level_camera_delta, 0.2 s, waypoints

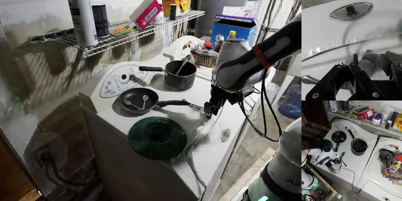R 291 519 615, 0 100 1, -80 0 -60, 44. Camera 548, 1 58 81, 100 -2 0

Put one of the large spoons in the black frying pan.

R499518507499500500499
